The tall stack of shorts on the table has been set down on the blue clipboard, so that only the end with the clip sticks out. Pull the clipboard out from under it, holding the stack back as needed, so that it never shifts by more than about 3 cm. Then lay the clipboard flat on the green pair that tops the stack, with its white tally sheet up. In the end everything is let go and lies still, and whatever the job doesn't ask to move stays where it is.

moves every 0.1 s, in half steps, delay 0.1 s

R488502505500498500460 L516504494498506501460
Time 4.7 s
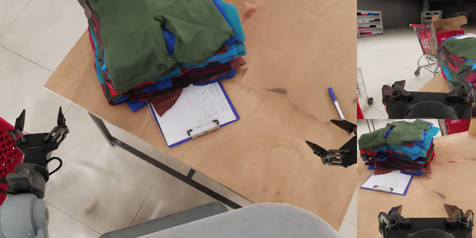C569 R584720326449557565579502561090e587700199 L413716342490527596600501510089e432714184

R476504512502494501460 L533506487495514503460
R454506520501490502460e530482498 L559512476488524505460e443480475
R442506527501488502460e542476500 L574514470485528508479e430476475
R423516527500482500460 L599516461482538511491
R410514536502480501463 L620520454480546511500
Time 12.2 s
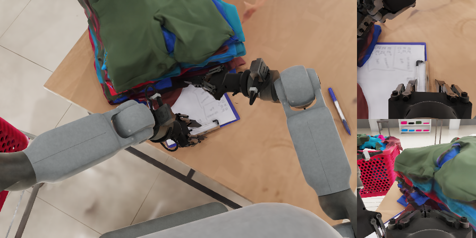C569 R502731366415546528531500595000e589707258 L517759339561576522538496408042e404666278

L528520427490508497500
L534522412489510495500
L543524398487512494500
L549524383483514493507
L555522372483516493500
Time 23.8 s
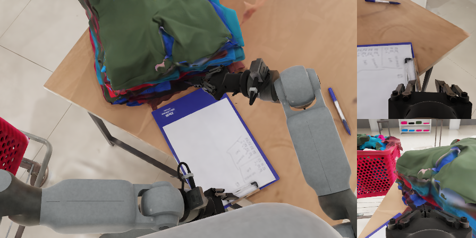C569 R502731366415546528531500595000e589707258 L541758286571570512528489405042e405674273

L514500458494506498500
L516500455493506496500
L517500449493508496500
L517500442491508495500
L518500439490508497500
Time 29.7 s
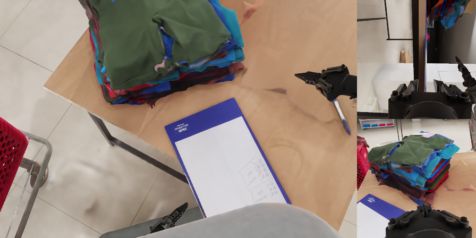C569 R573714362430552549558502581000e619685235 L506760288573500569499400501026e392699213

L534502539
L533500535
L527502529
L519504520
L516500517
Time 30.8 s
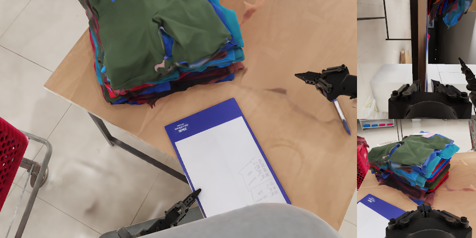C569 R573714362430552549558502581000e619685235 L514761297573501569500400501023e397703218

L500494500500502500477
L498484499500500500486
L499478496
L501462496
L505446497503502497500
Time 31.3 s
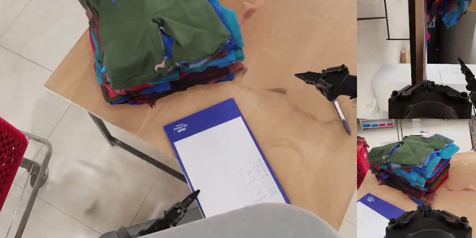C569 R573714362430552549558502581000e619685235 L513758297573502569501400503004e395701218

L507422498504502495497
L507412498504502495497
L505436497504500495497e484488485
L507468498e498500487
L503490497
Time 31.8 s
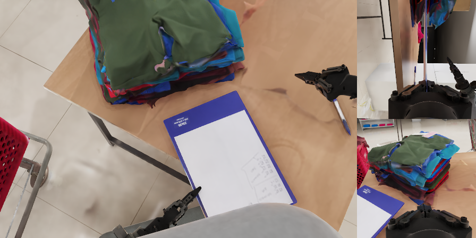C569 R573714362430552549558502581000e619685235 L513746297573500569499400501004e390698216

L502492499
L502490501
L504490501
L502492499
L502494501
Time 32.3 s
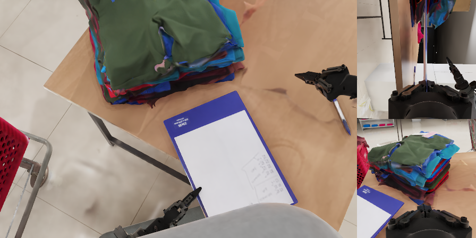C569 R573714362430552549558502581000e619685235 L514745297573499568498400501004e390698216

L502496501
hold
hold
L500480500
L500460500
L497428503
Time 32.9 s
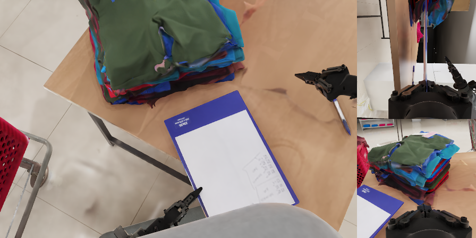C569 R573714362430552549558502581000e619685235 L514742296573499568498400501004e388696215

L494408505
L493376510503500497497
L492358512e464464479
L480356540e465462483
L470366560
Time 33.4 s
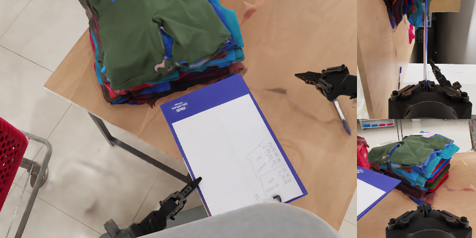C569 R573714362430552549558502581000e619685235 L512714300573499568497400502004e380688214

L451402594501498502497
L444428613
L435454627502496507497
L432470632500496508497e499492533
L433478634500496508497e506500537
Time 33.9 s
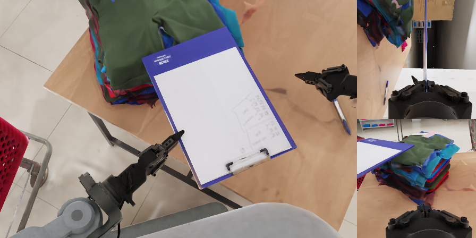C569 R573714362430552549558502581000e619685235 L499698326573502568501400503004e376681221

L432478638500496506497
L429486640498496508497
L429490642497496510497
L429496642497496510497e524504566
L428498644497494510497e532506568
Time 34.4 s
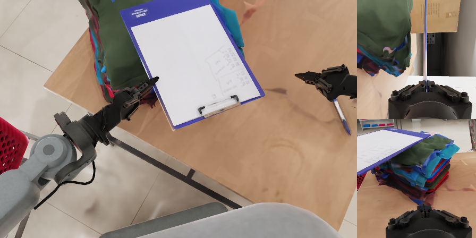C569 R573714362430552549558502581000e619685235 L485695358573509568507400505004e379679235

L432502632497494510497
L438500617497496510497
L448500597496496507497
L453500582496494505497
L465500561
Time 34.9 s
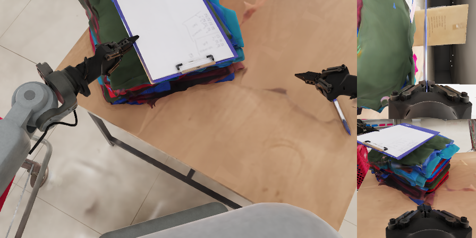C569 R573714362430552549558502581000e619685235 L473696383571516569514401508004e385678249

L473500548499498502497
L484498526
L488496513
L494498505
L494498505
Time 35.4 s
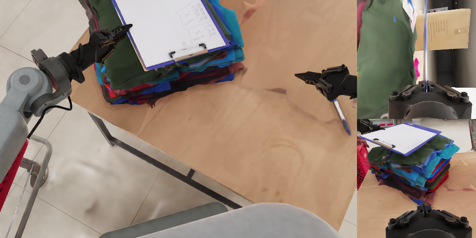C569 R573714362430552549558502581000e619685235 L470696389570517569515402508004e387677254

L494496505
L497496503
hold
hold
hold
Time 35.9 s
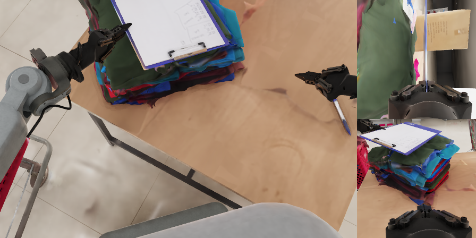C569 R573714362430552549558502581000e619685235 L469696389570516570515401508004e387677254

hold
L500506500
L500512500
L500512500
L502516499
L503516497
L503514497e495490503
L503516497e494490505
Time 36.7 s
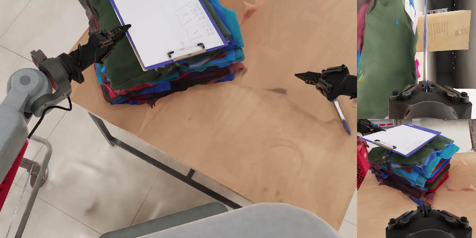C569 R573714362430552549558502581000e619685235 L470698389570516569515401508004e387677254

L498514501
L496512501
L498512499
L502514499
L502516499
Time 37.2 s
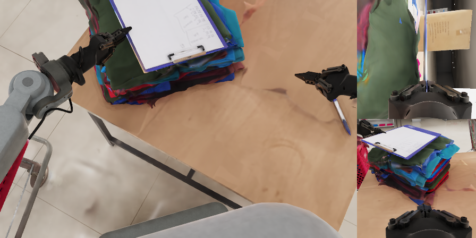C569 R573714362430552549558502581000e619685235 L469700389570516570515401508004e387676255

L502516499
L502516499e497492503
L503516497e494490505
L499518498
L496522499
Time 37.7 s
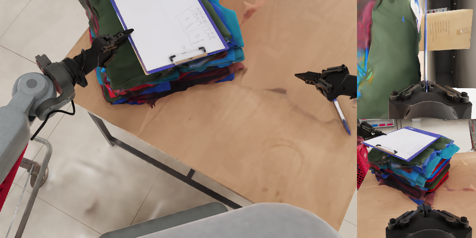C569 R573714362430552549558502581000e619685235 L470702389570515570514401507004e387676255

L496520499
L499524498
L499530496
L499528496
L499532496
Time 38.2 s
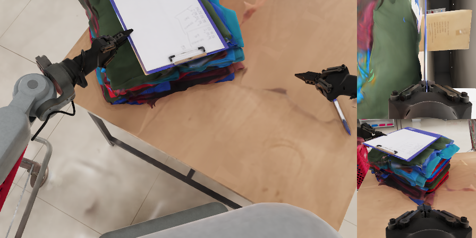C569 R573714362430552549558502581000e619685235 L469703390570514570513401507004e387676256

L499536496e499496504
L497536495e497492503
L500500500500500500497
L500500500
L500504500
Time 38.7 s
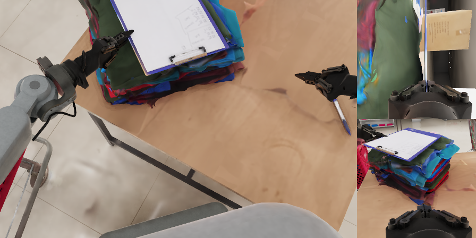C569 R573714362430552549558502581000e619685235 L470703390570513570512401506004e387675257

L499510498
L499510498
L499510498
L501508498496500505521
L502506499495500509521
L502504499494500515517
L501510498490500520505
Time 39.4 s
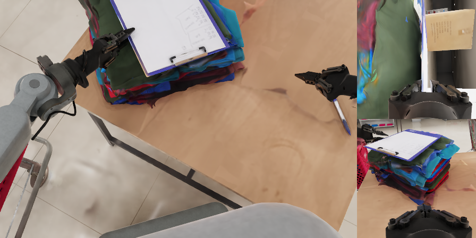C569 R573714362430552549558502581000e619685235 L470705390569519570518402509023e386673257

L499512496489500524500
L497512495488500526500
L496510493488502528500
L493508489488502528500
L485504481491500522500
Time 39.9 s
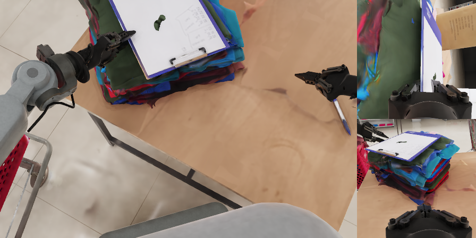C569 R573714362430552549558502581000e619685235 L469708389562542566540410519024e383667258

L480504475492500519500
L470504466492500514500
L467496463494500513500
L457494456496500507500
L458488452
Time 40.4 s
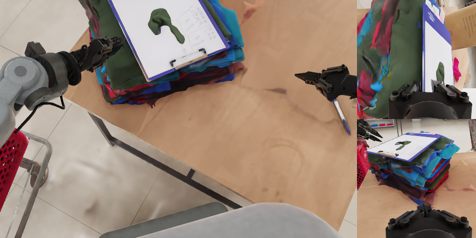C569 R573714362430552549558502581000e619685235 L462706381557551564549416523024e378661254

L459488455
L468488459
L478494468
L482498478
L491504487
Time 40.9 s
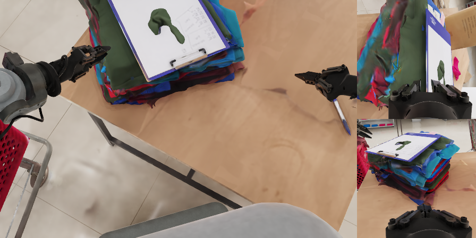C569 R573714362430552549558502581000e619685235 L454702374557551564549416523024e372659246

L495506494
L497508495
L497508495
L497508497
L497508497
L497506497
L498504499
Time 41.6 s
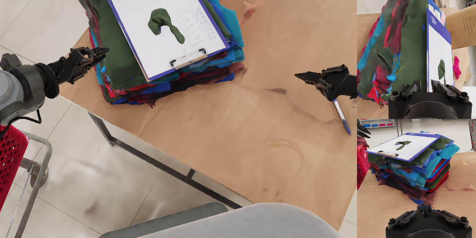C569 R573714362430552549558502581000e619685235 L454703373557552564549416524024e371658245

L498504499
hold
hold
hold
hold
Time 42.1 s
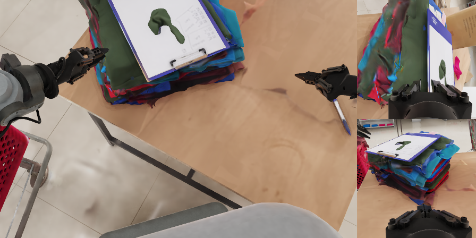C569 R573714362430552549558502581000e619685235 L453703373557552564549416524024e371658245

hold
hold
hold
hold
hold
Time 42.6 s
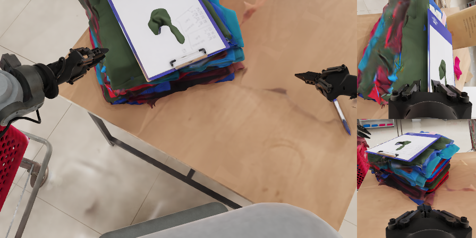C569 R573714362430552549558502581000e619685235 L453703373557552564549416524024e371658245

hold
hold
hold
hold
hold
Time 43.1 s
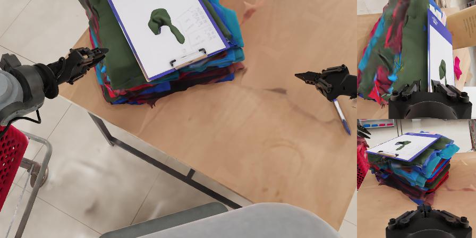C569 R573714362430552549558502581000e619685235 L453703373557552564549416524024e371658245

done
